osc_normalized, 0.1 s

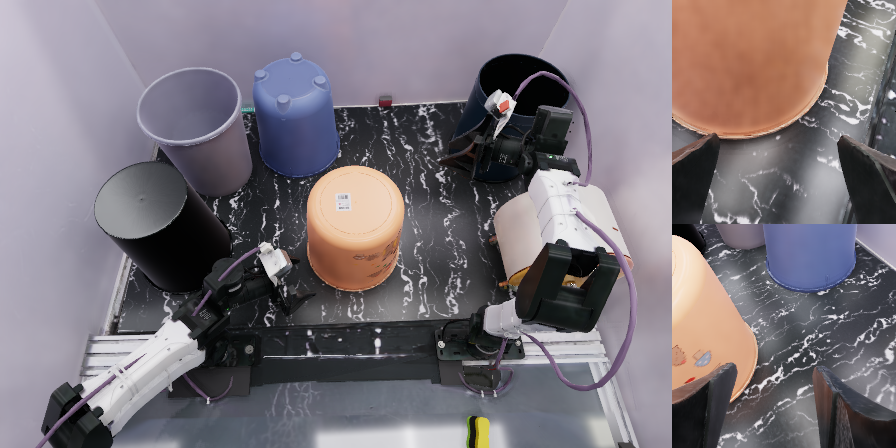R 368 -237 267, 48 86 -18, 86 -50 -11, 57. L 142 98 111, 41 -88 -24, -90 -43 7, 87. Camera -160 20 937, 47 0 -88, -2 -100 -1

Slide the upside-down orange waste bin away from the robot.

[0.074, -0.033, 0.045, -0.030, 0.026, -0.049, -0.13, -0.016, -0.012, -0.011, 0.019, 0.004, 0.035, -0.96]
